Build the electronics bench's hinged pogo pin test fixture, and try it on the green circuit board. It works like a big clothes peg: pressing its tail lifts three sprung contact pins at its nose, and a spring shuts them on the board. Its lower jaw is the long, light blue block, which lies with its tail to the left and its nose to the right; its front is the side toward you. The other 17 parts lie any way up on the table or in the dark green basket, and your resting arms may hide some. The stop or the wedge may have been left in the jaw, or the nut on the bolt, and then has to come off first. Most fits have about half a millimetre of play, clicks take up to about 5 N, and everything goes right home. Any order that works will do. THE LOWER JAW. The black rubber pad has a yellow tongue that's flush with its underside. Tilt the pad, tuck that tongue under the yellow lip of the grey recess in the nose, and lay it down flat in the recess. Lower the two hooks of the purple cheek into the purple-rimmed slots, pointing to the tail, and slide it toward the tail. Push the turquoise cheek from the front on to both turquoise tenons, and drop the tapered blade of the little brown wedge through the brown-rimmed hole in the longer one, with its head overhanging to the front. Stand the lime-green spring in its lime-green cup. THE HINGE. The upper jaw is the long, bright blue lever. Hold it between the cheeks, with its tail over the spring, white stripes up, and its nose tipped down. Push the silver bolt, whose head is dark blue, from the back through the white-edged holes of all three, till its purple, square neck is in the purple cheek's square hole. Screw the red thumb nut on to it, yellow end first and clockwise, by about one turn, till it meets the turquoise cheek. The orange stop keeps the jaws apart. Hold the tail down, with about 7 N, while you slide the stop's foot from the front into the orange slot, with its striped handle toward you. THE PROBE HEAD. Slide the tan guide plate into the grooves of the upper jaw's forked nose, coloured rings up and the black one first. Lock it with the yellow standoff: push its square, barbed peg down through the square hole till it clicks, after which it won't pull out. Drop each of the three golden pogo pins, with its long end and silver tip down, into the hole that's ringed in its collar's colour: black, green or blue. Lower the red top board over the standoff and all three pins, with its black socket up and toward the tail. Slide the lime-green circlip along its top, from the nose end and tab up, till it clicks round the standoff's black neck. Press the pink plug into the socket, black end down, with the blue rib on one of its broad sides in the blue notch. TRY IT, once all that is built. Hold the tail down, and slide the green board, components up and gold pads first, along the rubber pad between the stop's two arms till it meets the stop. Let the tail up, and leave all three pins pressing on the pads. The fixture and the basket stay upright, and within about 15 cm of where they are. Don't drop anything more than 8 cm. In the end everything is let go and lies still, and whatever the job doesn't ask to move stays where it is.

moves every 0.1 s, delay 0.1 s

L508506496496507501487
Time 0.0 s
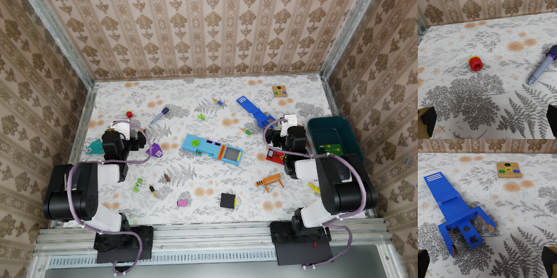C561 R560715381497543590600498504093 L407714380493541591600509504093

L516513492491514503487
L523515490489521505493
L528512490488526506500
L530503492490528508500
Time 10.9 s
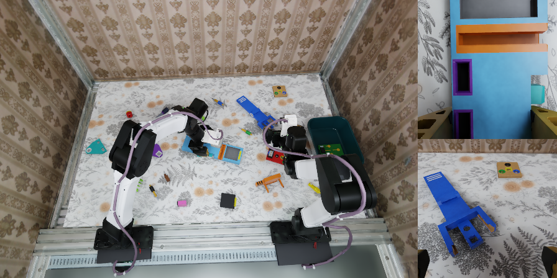C561 R560715381497543590600498504093 L488733368542591497476508403056

L534447499504487481490
L534447498503487481490
L535447497503488481490
L536447497503489481490
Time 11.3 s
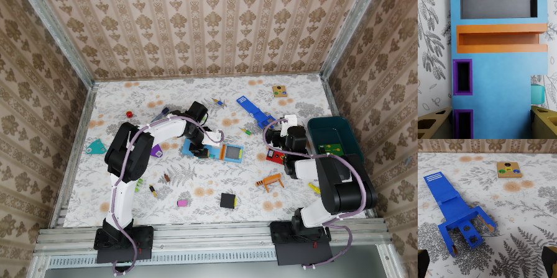C561 R560715381497543590600498504093 L488733366543590503487509401056

L536446496504489481490
L536446496504489481490
L537446495504490481490
L537446496505491480490
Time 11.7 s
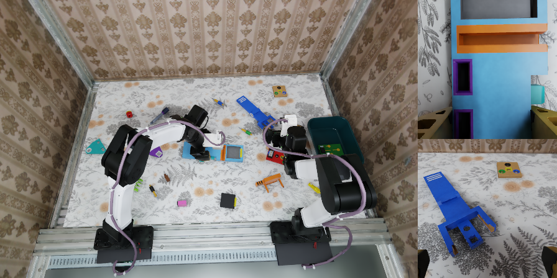C561 R560715381497543590600498504093 L488733364543590506496508400056

L538445497506491480490
L538446494505493480490
L537446491504494480490
L536448493504497480490
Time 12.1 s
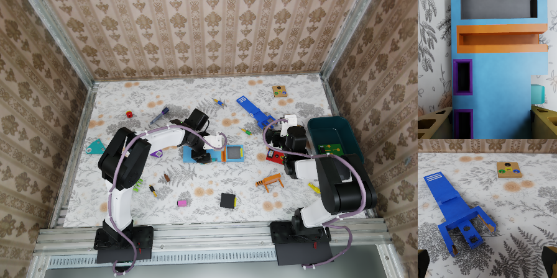C561 R560715381497543590600498504093 L489733362542590510504509400056

L535449494503499481490
L528460495500500485490
L522469494499500488490
L518476494497499491490
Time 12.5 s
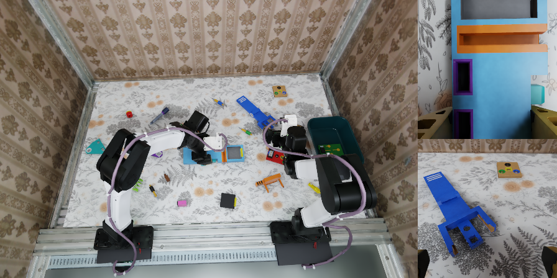C561 R560715381497543590600498504093 L489733361542590511506509401056

L517477493497499491490
L514482492496499493490
L511486492495498495490
L509489491494498496490
L507492491493498497490
L506494491493498497490
L505496491493498498490
L503498490492497499490
L502501490491497500490
L501502490491497500490
L501501490491497500490
L502501490492497500490
L502501490492497500490
L501501490492497500490
L501501490492497500490
L502501490492497500490
L501501490492497500490
L501501490492497500490
L500497502498497500490
L499494512504497499490
L498492516506497499490
L498493515506497499518
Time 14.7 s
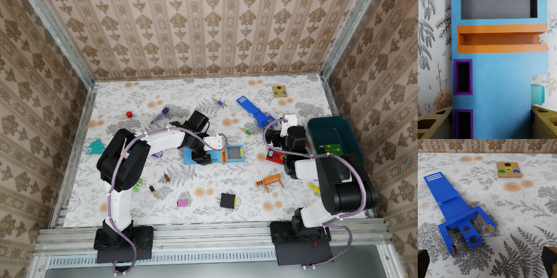C561 R560715381497543590600498504093 L489733361542590510506509401056

L499492515506498499518
L498494513505498500514
L498495508503499500500
L495492503501499500500
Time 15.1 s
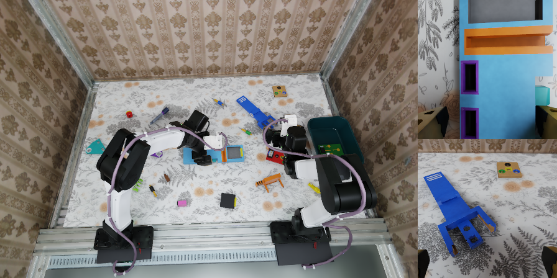C561 R560715381497543590600498504093 L489733362542590512507510401073

L493490499500500501500
L491488496498500501500
L490487495
L489481494
L487475493498501500500
L487475494
L490477496
L493479498
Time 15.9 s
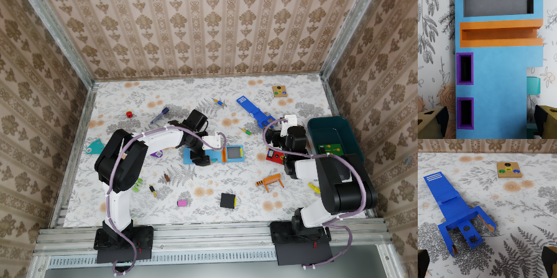C561 R560715381497543590600498504093 L487731361541591510507508401073

L495481499
L495481499
L495481499
L497482500
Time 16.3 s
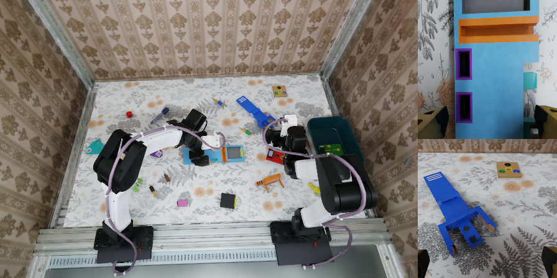C561 R560715381497543590600498504093 L485730360541591509506507400073

L501487501
L504493501
L504497502
L504498502
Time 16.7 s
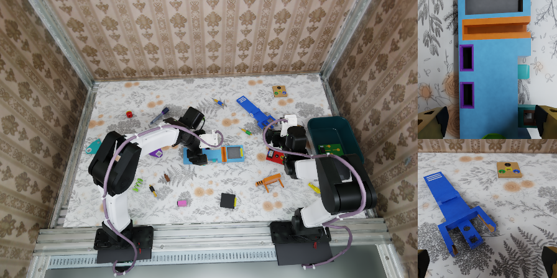C561 R560715381497543590600498504093 L485727360542590510506508400073

L504498502
L503498503
L503498503
L502499502
L502499502
L502499501
L502499502
hold
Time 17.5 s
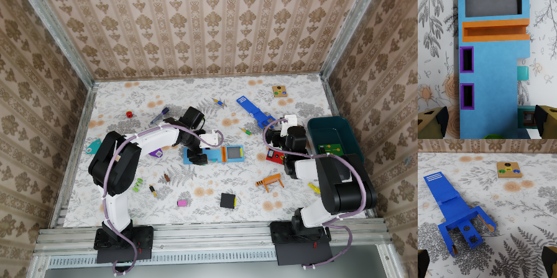C561 R560715381497543590600498504093 L485726360542590510506508400073

hold
hold
hold
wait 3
L488499494496493505474
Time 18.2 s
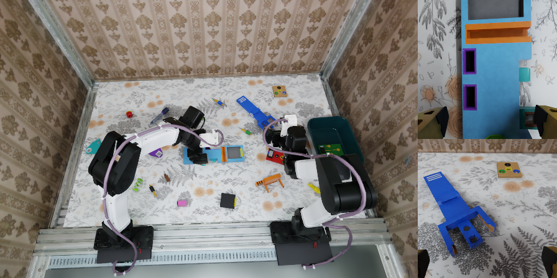C561 R560715381497543590600498504093 L485726361542590510506508401067

L477496489492487509474
L466490485490481512486
L459482484490477513500
L453478484491475513500
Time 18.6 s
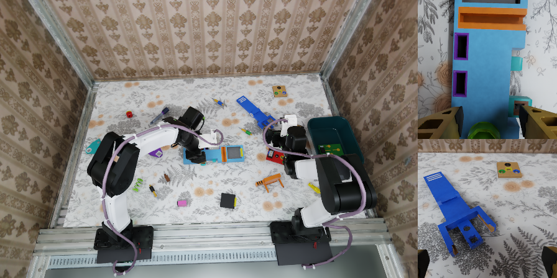C561 R560715381497543590600498504093 L479723357535593508519501402047

L449480484491474513500
L445486481490473514500
L443492477489474514500
L454499479491480513500
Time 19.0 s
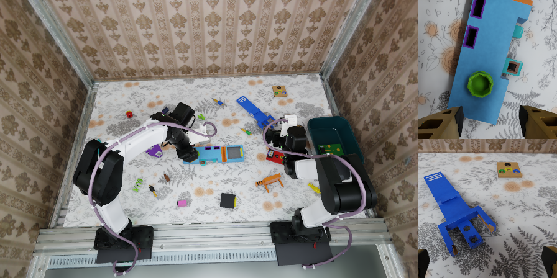C561 R560715381497543590600498504093 L469716355528596509539497408047

L453501478490481513500
L451501477490480513500
L456502479492483511500
L453500478492481512500
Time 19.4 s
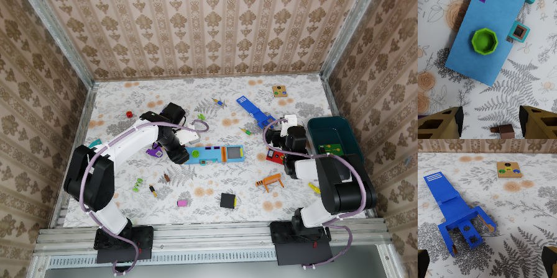C561 R560715381497543590600498504093 L459715351520598506554494416047

L451500477492480512500
L457502479492483511500
L454503477491482512500
L452504476491481512500
